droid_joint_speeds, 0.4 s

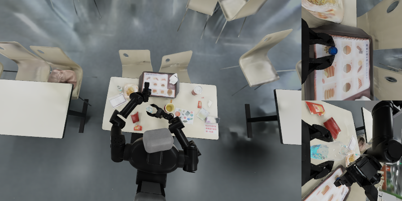R joints 4 -21 32 -121 3 34 38, 343 84 128, 31 83 -47, 94 -35 0, 61. L joints -35 21 -41 -77 74 44 49, 563 123 21, 54 0 -84, 0 -100 0, 30. Camera 177 41 1452, 18 2 -98, 12 -99 0

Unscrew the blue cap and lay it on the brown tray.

[0.00, 0.00, 0.00, 0.00, 0.00, 0.00, 0.00, 0.69, 0.00, 0.00, 0.00, 0.00, 0.00, 0.00, -0.01, 1.00]
